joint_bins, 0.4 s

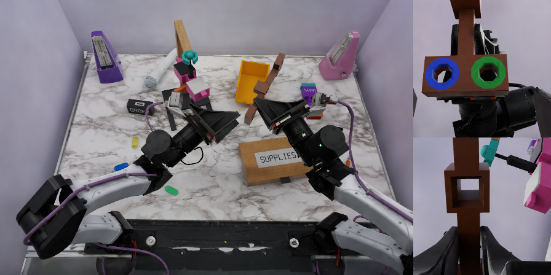R joints 34 53 31 36 3 73, 282 -84 328, 84 50 21, 31 -12 -94, 14. L joints -47 70 31 56 3 -79, 238 -12 316, 61 -74 28, -34 8 94, 83. Camera -175 60 936, 50 -1 -87, 0 -100 1

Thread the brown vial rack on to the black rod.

127 128 128 127 127 129 0 128 128 128 129 127 127 255
